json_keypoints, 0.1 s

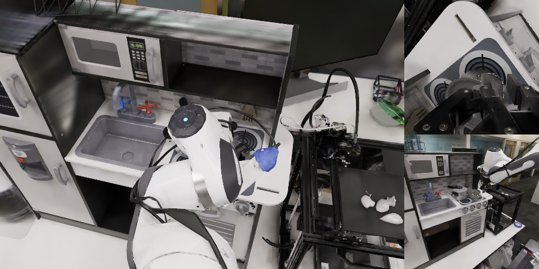R 590 -33 619, 36 -26 -90, -60 67 -43, 26. Camera 65 -31 1333, 67 10 -74, 15 -99 0
{"arm": {"points": [546.5, -1.9, 727.1, 603.5, -48.2, 629.5, 575.7, -17.5, 609.5]}}

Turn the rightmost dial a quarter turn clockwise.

{"arm": {"points": [524.1, 3.7, 717.5, 585.6, -48.5, 625.8, 555.4, -23.6, 602.6]}}
